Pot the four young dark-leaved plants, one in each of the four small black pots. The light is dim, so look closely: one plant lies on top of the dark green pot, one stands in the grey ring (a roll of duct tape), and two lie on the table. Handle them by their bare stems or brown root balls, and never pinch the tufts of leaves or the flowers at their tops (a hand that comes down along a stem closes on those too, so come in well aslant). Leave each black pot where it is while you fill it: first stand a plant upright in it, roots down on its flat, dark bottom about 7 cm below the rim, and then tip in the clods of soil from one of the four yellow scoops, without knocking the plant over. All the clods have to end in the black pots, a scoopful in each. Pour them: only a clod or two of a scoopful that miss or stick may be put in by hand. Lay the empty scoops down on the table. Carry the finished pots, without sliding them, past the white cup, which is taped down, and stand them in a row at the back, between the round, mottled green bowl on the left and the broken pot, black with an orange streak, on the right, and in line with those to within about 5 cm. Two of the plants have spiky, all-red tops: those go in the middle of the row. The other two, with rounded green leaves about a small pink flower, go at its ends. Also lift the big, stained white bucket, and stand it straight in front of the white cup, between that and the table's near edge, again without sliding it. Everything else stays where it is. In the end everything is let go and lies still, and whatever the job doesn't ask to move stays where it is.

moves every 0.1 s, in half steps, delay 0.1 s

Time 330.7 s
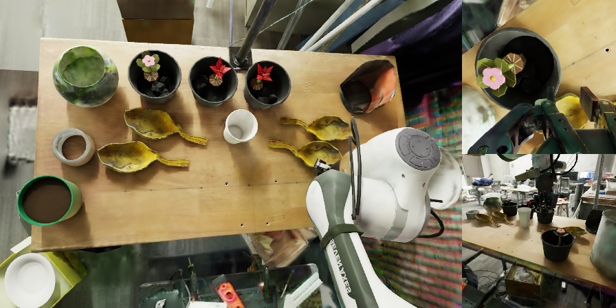C575 R600672264515599492412516545030e561563161

R509564494
R510572490
R508570488
R506552488
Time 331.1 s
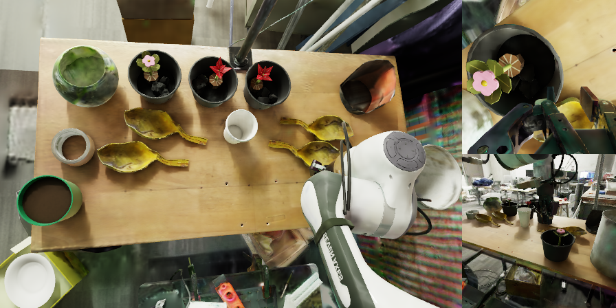C575 R601680264515599492412517545030e561564165

R506542490
R504532491
R504528491
R502524489
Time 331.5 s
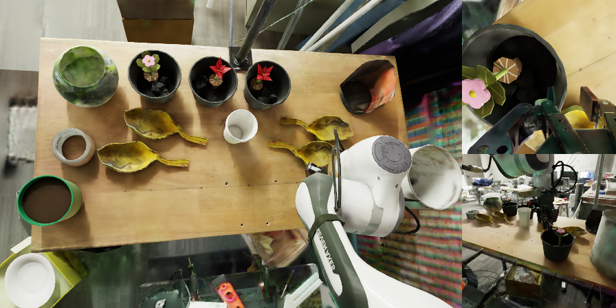C575 R602687264515599492412517545030e562565169

R502522489
R502522489
R502522491
R502522491
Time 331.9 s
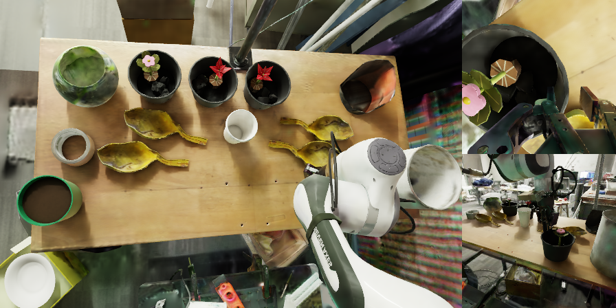C575 R603690264515598492412517545030e562565170

R502518491
R502512491
R500508492
R500504492
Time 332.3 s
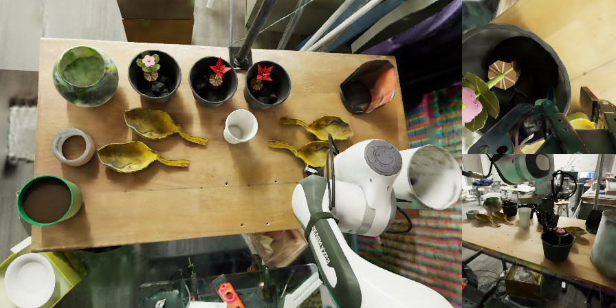C575 R603692264515598492412517545030e562566171

R498502492
R498502492
R497500495
R495498495
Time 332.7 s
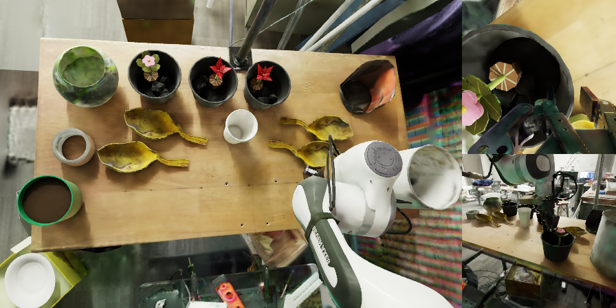C575 R604693263515598492412517545030e562566171

R493496497
R494496499
R494496499
R494496499
R496496499
hold
